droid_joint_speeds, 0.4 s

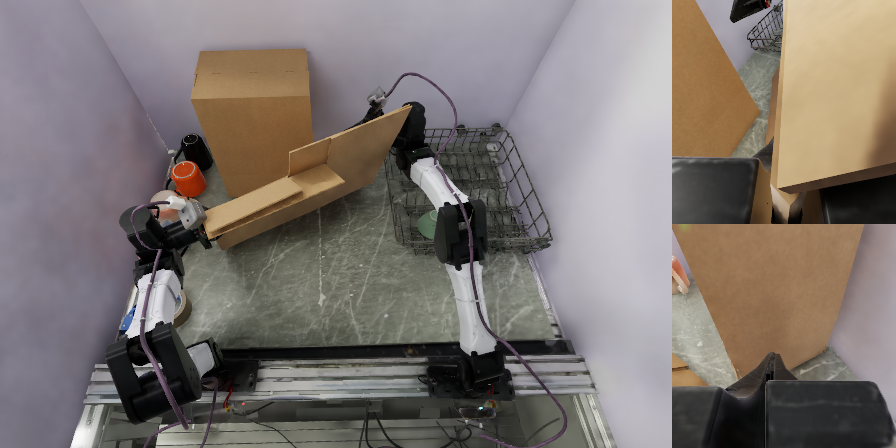R joints 16 144 129 14 -51 0, 606 1 234, 40 92 -1, 92 -40 -2, 0. L joints 25 65 34 29 83 17, 298 253 254, 51 -86 2, -82 -50 -27, 3. Camera -178 9 956, 55 2 -83, 3 -100 0

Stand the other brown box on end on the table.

[0.00, 0.00, 0.00, 0.00, 0.00, 0.00, 1.00, 0.00, 0.02, 0.00, -0.01, 0.00, 0.02, 1.00]
